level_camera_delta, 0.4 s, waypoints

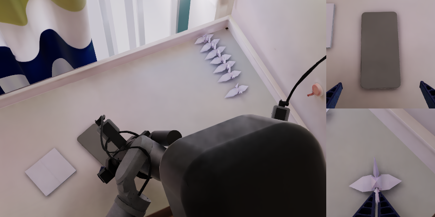R 306 1071 480, 17 74 65, 97 0 -25, 6. L -123 1024 403, -42 81 41, 70 0 72, 103. Camera 1098, 0 88 47, 100 0 0

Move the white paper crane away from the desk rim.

R499472499500500500498 L500500500500500500500
